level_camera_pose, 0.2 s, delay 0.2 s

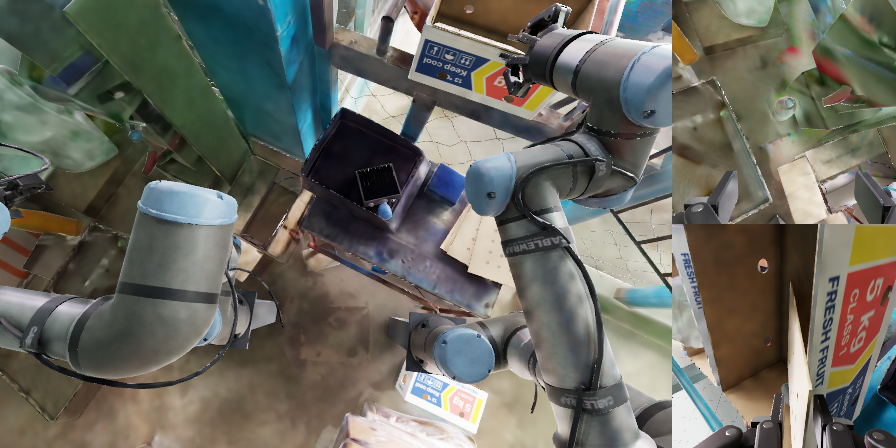R 313 512 440, -9 68 73, -25 69 -68, 25. L -690 739 227, -5 94 35, 75 -19 63, 88. Camera 1626, 0 97 23, 100 0 0
R578628360491568573475569432025 L327685307495594535575481563088

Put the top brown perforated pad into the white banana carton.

R579625357491568573475569432025
